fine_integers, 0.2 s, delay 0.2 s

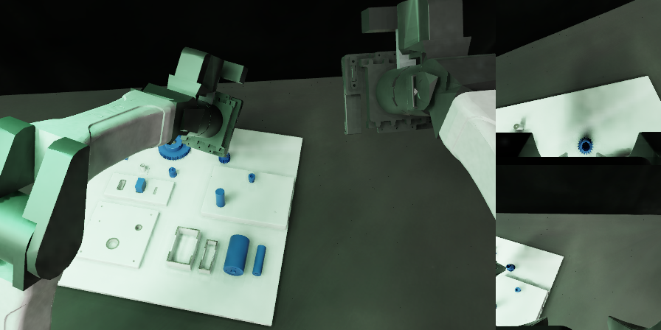R 330 -248 215, 72 1 -69, 0 -100 -2, 70. L 452 -26 55, 57 -35 -75, -52 -86 1, 32. Camera -121 -8 717, 62 -8 -78, -13 -99 0
33019,-24840,21500,-28745,136,-12249,6972,45176,-2571,5547,26660,-7378,10087,3233

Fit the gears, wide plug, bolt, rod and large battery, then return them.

33004,-24836,21490,-28737,142,-12266,6938,45405,-3210,5307,26426,-7589,10334,3249
